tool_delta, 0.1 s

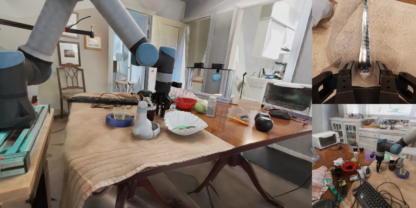R 33 215 737, -5 100 6, 62 8 -78, 34. Camera 237, 2 23 97, 100 -8 0

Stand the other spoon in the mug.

R500499502500500500497
